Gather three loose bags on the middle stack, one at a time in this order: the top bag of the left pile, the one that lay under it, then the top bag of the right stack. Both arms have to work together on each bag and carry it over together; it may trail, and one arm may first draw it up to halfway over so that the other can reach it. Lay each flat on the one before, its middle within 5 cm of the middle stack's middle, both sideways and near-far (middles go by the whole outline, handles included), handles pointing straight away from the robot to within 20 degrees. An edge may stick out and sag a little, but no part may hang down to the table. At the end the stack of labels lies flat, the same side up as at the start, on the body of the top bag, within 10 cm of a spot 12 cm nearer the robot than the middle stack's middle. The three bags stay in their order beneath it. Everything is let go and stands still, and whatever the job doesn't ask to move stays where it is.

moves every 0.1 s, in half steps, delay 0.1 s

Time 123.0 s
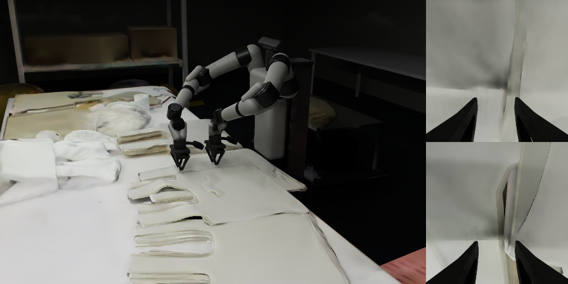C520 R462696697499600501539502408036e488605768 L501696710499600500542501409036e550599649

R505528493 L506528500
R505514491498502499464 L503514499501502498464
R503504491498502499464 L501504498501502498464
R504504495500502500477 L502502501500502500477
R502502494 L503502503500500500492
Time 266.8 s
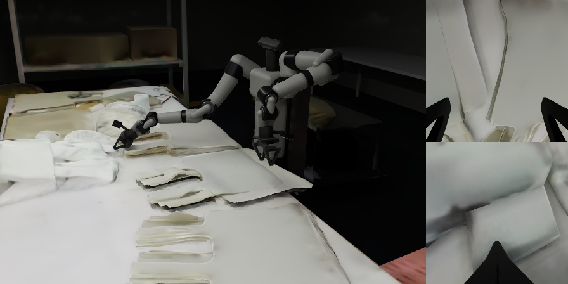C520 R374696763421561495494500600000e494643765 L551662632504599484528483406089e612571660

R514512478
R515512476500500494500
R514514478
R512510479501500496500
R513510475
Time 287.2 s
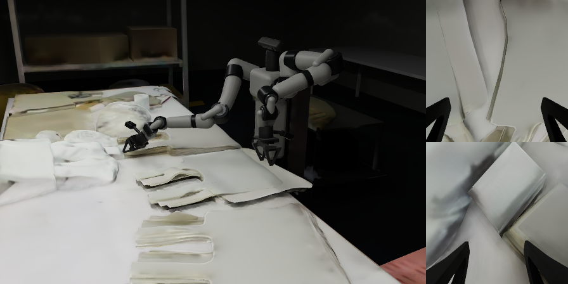C520 R393694748427565520540517590054e508642737 L551662632504599484528483406089e612571660

R498496499
hold
hold
hold
R498506499496500494482
R496508501493500489482
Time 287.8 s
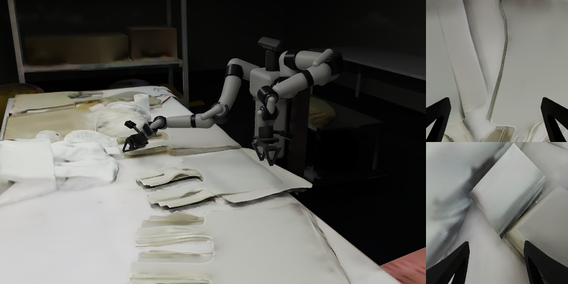C520 R392693748427565520540517590051e508641737 L551662632504599484528483406089e612571660

R492506499491500488489
R493500508495500492500
R494502506496500492490
R496508505497500490490e476468513
R496508505497500490494
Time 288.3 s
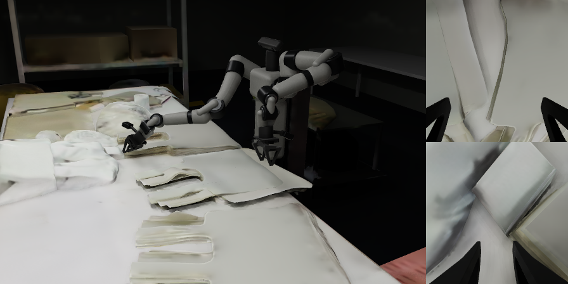C520 R392695746432572515541519589028e503636739 L551662632504599484528483406089e612571660

R491494507
R490494509
R495506509498502499500
R498512510e487482512
R498510512e488482510
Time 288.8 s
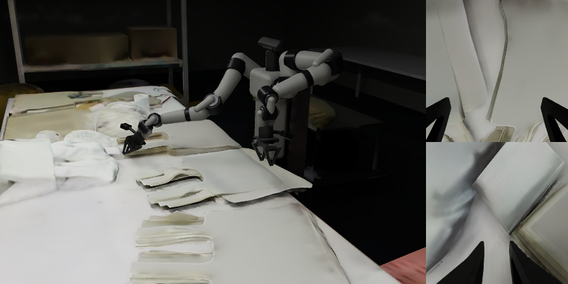C520 R391697746435575514541520589025e500632741 L551662632504599484528483406089e612571660

R492500505
R490498503
R495502507
R497500508
R498498506
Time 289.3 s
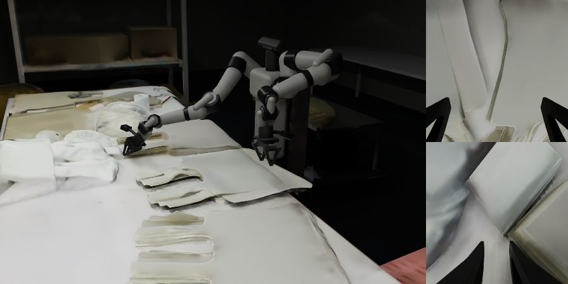C520 R391698747435575514541519589025e498630742 L551662632504599484528483406089e612571660

R499498504
hold
R498502506
R495504509
R493504512501502498495
R493502512503502499495
R493498514
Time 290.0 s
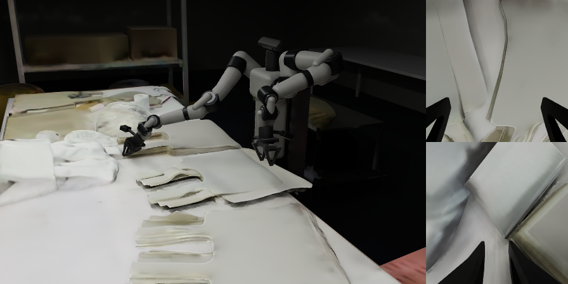C520 R390699747435575513541520589022e497629744 L551662632504599484528483406089e612571660

R493498514
R496500516
R496500518
R494500517
R493500519
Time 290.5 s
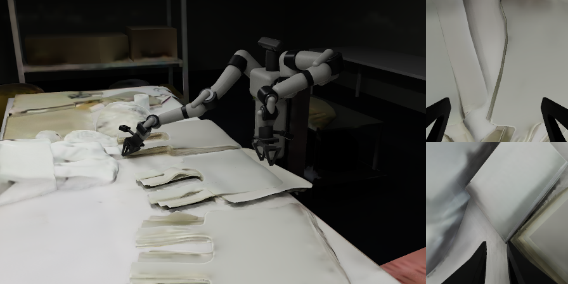C520 R389699747435575513541520589020e495627747 L551662632504599484528483406089e612571660

R493500521
R493500521
R494500523
R494502523
R495502519
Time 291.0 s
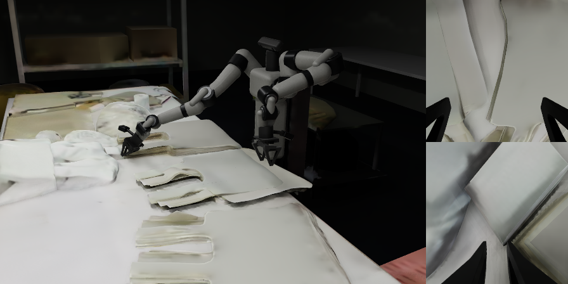C520 R388699748435575512540520589020e493625750 L551662632504599484528483406089e612571660

R495500519
R496500518
R496500518
R496500518
R496500516
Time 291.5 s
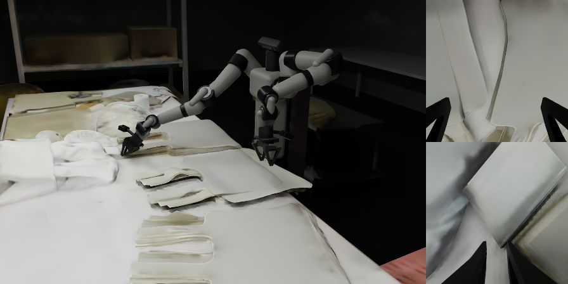C520 R387699749435575512540520589020e493624750 L551662632504599484528483406089e612571660

R497500509
R498500506
hold
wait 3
R499502502500500500500
R499504502
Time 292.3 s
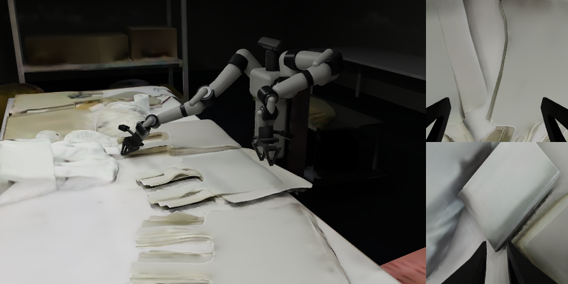C520 R387699750435574513541520589020e492625751 L551662632504599484528483406089e612571660

R502506501
R503510497
R502508494500500500495
R504510495501500498495
R506510494499500497491
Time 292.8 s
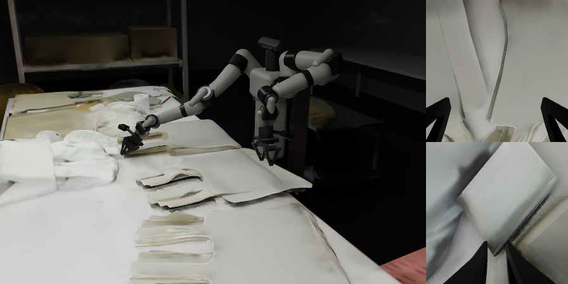C520 R386699751434573514541520589017e492625751 L551662632504599484528483406089e612571660

R507510492499498497492
R505510491499498497494
R506512489499498497495
R505510491499498497495
R505510493499500497495
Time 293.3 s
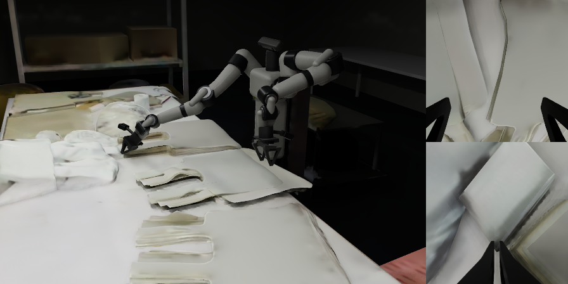C520 R386698751433573515541519589003e492625751 L551662632504599484528483406089e612571660

R506510496
R506510496
R505510498
R496496492500498500506
R489484494
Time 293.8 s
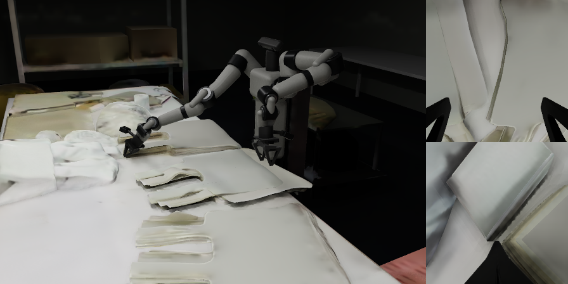C520 R388702751435575515542519589000e493626751 L551662632504599484528483406089e612571660

R491486497
R494490500
R496494501
R497496501
hold
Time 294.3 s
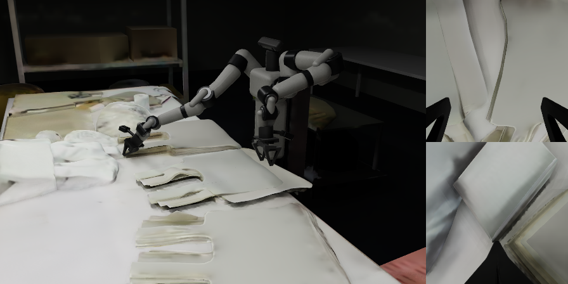C520 R388700751435574514541519589000e493625751 L551662632504599484528483406089e612571660

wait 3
R504494499500500500490
R508488496
R507480492
R510480484
R507476486501492503500
R504472489503488503500
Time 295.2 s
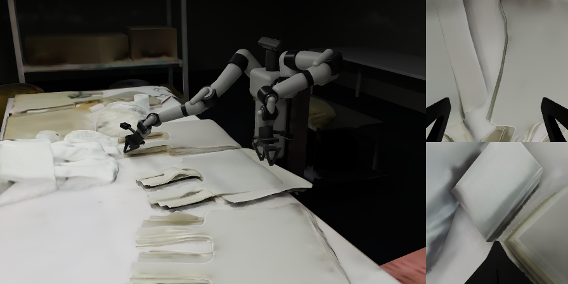C520 R389697753434574515542518589000e495624746 L551662632504599484528483406089e612571660

R502470490505486504500e511476474
R501470492505486504500e509474480
R496474492503490503500
R492474499504488506500
R494478504507484505500
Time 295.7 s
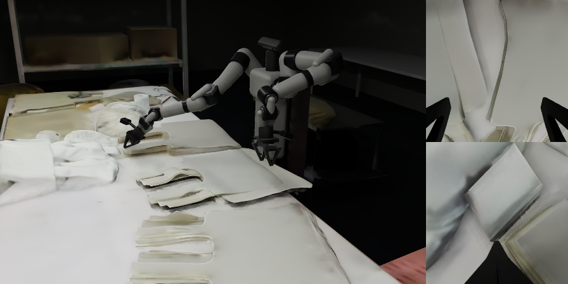C520 R389690753431571512533516593000e498620740 L551662632504599484528483406089e612571660

R491486512507482505500
R491494514505480504500
R493498512505484504500
R493502519505486504500
R489506517505482504500e494498511
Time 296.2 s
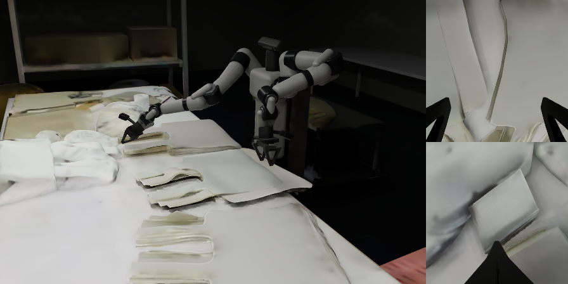C520 R386686757427568505518513597000e499619739 L551662632504599484528483406089e612571660

R489502519507484505500e491496514
R484496526508484507500
R478488526507480509500
R483492524506484506500
R485498531508486507500
